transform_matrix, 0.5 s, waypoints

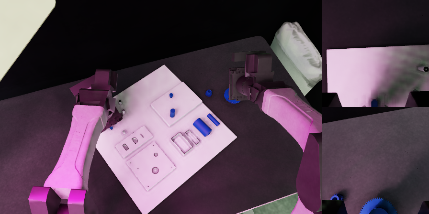R 472 -367 49, 64 -17 -75, -25 -97 0, 30. L 498 66 29, 38 13 -92, 31 -95 0, 27. Camera 144 8 757, 45 -15 -88, -31 -95 0
right matrix: 0.725 -0.247 0.643 0.472 -0.183 -0.969 -0.166 -0.367 0.664 0.003 -0.748 0.049; gripper: 0.030
left matrix: 0.870 0.310 0.383 0.498 0.283 -0.951 0.126 0.066 0.403 -0.001 -0.915 0.029; gripper: 0.027

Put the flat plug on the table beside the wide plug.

right matrix: 0.699 -0.278 0.659 0.466 -0.200 -0.961 -0.193 -0.383 0.686 0.004 -0.727 0.024; gripper: 0.000
left matrix: 0.867 0.311 0.389 0.499 0.284 -0.950 0.126 0.065 0.408 0.001 -0.913 0.031; gripper: 0.028
